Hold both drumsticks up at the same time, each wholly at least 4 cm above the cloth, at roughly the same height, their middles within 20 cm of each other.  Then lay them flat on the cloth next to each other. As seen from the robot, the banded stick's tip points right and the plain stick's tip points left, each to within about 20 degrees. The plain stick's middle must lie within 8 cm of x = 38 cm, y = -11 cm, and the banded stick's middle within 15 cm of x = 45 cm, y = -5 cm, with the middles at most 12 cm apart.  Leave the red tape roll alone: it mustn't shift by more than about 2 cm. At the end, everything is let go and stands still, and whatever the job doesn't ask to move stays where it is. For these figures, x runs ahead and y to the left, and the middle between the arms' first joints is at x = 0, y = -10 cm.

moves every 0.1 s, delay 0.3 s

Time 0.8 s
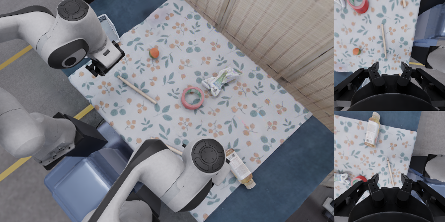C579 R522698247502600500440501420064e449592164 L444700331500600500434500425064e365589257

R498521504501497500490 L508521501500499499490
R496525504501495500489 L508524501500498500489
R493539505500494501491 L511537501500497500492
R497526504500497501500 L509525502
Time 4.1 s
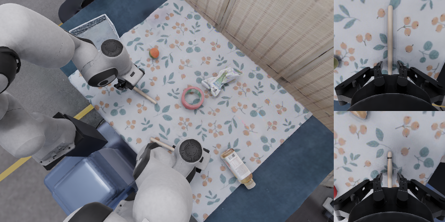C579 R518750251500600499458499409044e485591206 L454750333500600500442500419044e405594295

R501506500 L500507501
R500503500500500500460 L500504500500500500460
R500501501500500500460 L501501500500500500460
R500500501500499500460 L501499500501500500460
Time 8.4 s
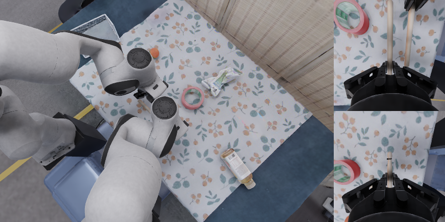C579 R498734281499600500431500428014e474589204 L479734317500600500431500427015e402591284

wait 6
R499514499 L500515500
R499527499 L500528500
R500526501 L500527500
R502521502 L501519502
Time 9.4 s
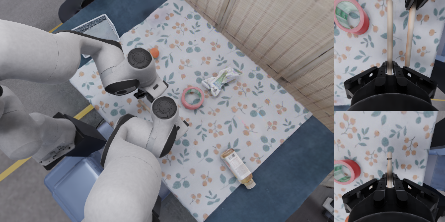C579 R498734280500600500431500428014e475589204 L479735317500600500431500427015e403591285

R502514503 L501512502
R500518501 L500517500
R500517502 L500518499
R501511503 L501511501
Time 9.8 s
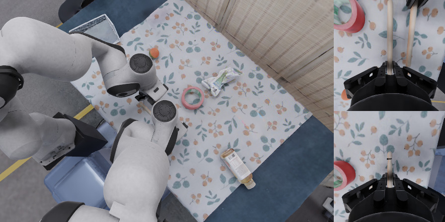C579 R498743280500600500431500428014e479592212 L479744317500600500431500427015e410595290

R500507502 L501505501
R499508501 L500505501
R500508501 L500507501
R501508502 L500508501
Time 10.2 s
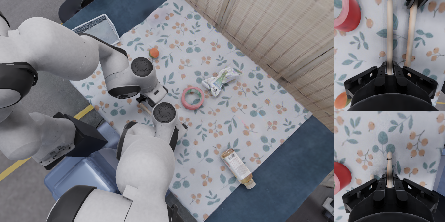C579 R498749280500600500431500428014e483594217 L479750317500600500431500427015e414598293

R500508502 L500508500
R500507502 L500506500
R500505501 L500502500
R500502502
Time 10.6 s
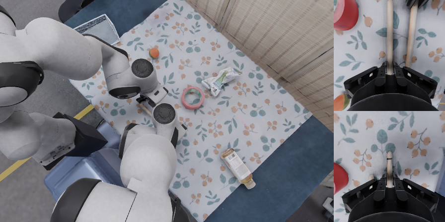C579 R498752280500600500431500428014e484596219 L479753317500600500431500427015e416599295

R501500502
hold
hold
hold
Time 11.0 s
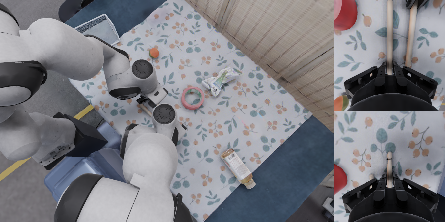C579 R498753280500600500431500428014e484597220 L479754317500600500431500427015e417600295

R500501501500499500524 L500500501500500500523
R500500501500499500524 L500499501500500500523
R500500500500500500523 L500499500500500500523
R500499500500500500514 L500499500500500500514
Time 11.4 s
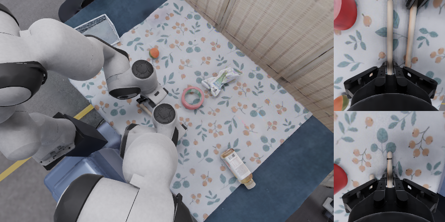C579 R498753280500600500431500428015e484597221 L479754317500600500431500427015e417600295

R500488499 L499488500500500500505
R500477499 L498477500
R502460494 L494460502
R503453490 L491454503
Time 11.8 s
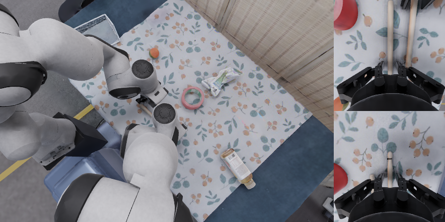C579 R498753280500600500431500427038e484596219 L479753317500600500431500427038e416599294

R506453484 L484454507
R509456480 L480457508
R511466475 L475466510
R513472474 L474472511
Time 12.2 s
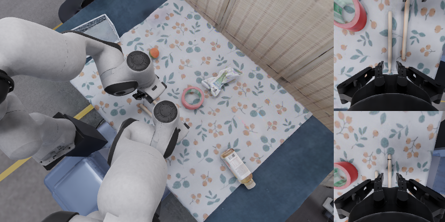C579 R499737278500600501431500427038e476590205 L477737319500600501431501427038e404592286

R507486484 L484487507
R501496495 L495497502
R498502501 L503503498
L503502500
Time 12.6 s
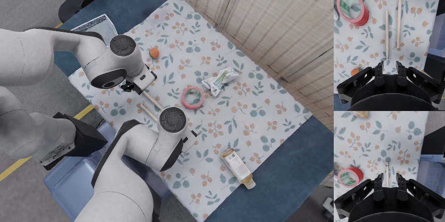C579 R504723269500600500431500427038e466587189 L468724323500600501431500427038e391587276

hold
hold
hold
hold
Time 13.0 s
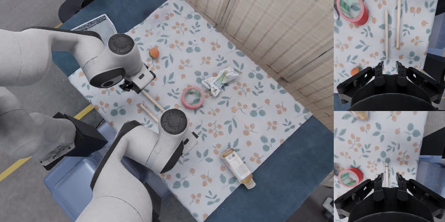C579 R504723269500600500431500427038e465587187 L468724323500600500431500427038e390587276

hold
hold
hold
hold
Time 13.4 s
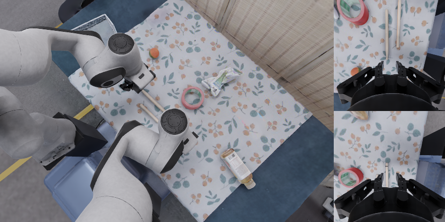C579 R504723269500600500431500427038e465587187 L468724323500600500431500427038e390587276

hold
hold
hold
hold
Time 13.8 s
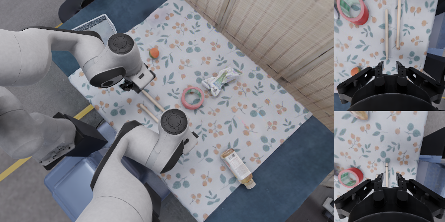C579 R504723269500600500431500427038e465587187 L468724323500600500431500427038e390587276

hold
hold
hold
hold
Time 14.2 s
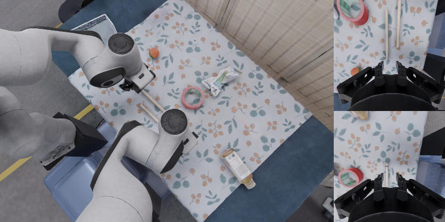C579 R504723269500600500431500427038e465587187 L468724323500600500431500427038e390587276

done
